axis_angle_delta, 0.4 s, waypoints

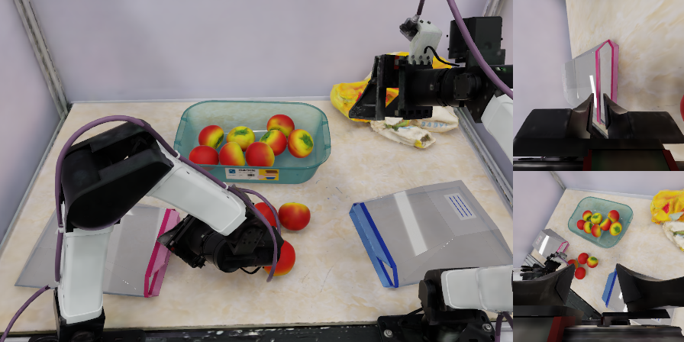R 286 -212 295, 70 54 -46, 44 -84 -33, 87. L 198 172 62, 72 53 -44, -9 -56 -82, 19. Camera -332 30 750, 72 -4 -69, -6 -100 0

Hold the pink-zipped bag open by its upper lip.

right position: 0.0 0.0 0.0
left position: 0.0 0.1 0.4; rotation: -0.97 0.19 0.12 2.6; gripper: 0.0
